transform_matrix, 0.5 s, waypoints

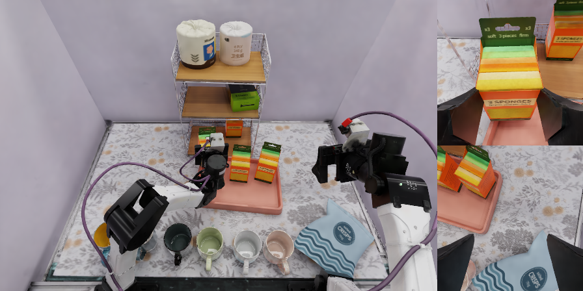R 293 -313 294, 79 17 -59, 20 -98 -1, 90. L 470 51 156, 99 14 -6, 14 -99 -7, 64. Camera -97 12 862, 64 0 -77, 0 -100 0
right matrix: 0.575 0.198 0.794 0.293 0.108 -0.980 0.166 -0.313 0.811 -0.009 -0.585 0.294; gripper: 0.090
left matrix: 0.068 0.136 0.988 0.470 -0.063 -0.988 0.141 0.051 0.996 -0.072 -0.059 0.156; gripper: 0.064

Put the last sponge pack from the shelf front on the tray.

right matrix: 0.573 0.198 0.795 0.293 0.109 -0.980 0.166 -0.313 0.812 -0.009 -0.584 0.294
left matrix: 0.013 -0.080 0.997 0.404 -0.024 -0.997 -0.079 0.040 1.000 -0.023 -0.015 0.163; gripper: 0.023
